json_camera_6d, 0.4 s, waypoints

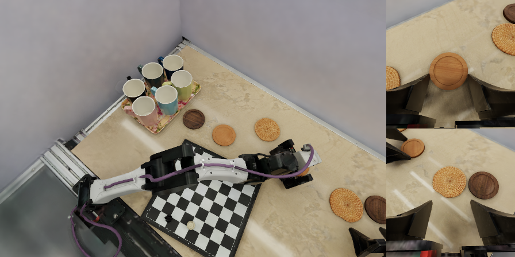R 529 308 628, -1 -64 77, 100 -1 1, 88. L 360 131 754, 87 -8 49, 31 86 -40, 88. Camera 762, -1 -42 -91
{"right": {"position": [0.529, 0.308, 0.628], "rotation": [-0.002, -0.769, -0.639, 1.000, -0.011, 0.010], "gripper": 0.088}, "left": {"position": [0.360, 0.131, 0.754], "rotation": [0.390, -0.497, -0.775, 0.306, 0.864, -0.401], "gripper": 0.088}}

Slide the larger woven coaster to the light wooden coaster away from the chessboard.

{"right": {"position": [0.525, 0.311, 0.671], "rotation": [-0.021, -0.749, -0.662, 0.999, -0.038, 0.012], "gripper": 0.089}, "left": {"position": [0.343, 0.125, 0.730], "rotation": [0.396, -0.497, -0.772, 0.301, 0.865, -0.403], "gripper": 0.089}}
